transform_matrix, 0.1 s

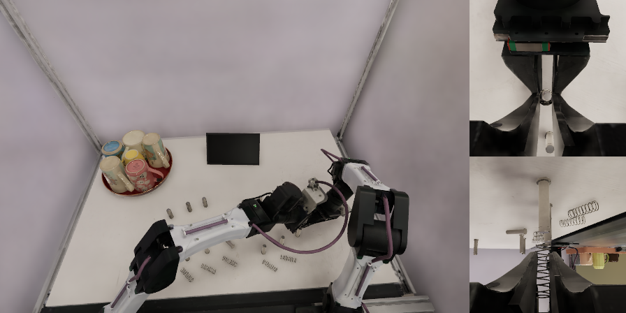R 263 -275 86, -18 47 -87, -94 -35 1, 14. L 258 -262 126, 29 -76 -58, -93 -36 1, 15. Camera -105 -46 859, 66 -1 -75, -5 -100 -3
right matrix: 0.296 -0.938 -0.178 0.263 -0.813 -0.346 0.468 -0.275 -0.501 0.006 -0.866 0.086; gripper: 0.014
left matrix: 0.213 -0.934 0.288 0.258 -0.537 -0.358 -0.763 -0.262 0.816 0.007 -0.578 0.126; gripper: 0.015

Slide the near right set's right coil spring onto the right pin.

right matrix: 0.299 -0.936 -0.188 0.262 -0.815 -0.353 0.459 -0.276 -0.496 0.016 -0.868 0.097; gripper: 0.000
left matrix: 0.212 -0.933 0.290 0.258 -0.538 -0.360 -0.762 -0.262 0.816 0.006 -0.578 0.137; gripper: 0.013
